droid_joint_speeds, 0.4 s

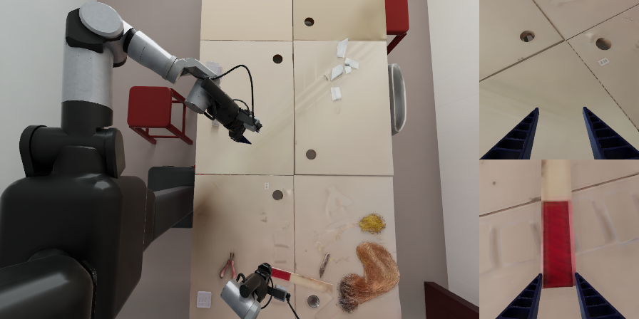R joints -54 -56 66 -94 -36 61 -11, 478 -268 61, 51 -13 -85, -25 -97 0, 41. L joints 13 87 -7 -118 79 21 97, 391 323 183, 63 -37 -68, -50 -87 0, 55. Camera 339 168 914, 0 8 -100, 100 2 0

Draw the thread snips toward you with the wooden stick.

[0.05, -0.36, 0.06, 0.25, -0.46, -0.72, -0.85, 0.80, 0.00, 0.00, 0.00, 0.00, 0.00, 0.00, 0.00, 0.46]
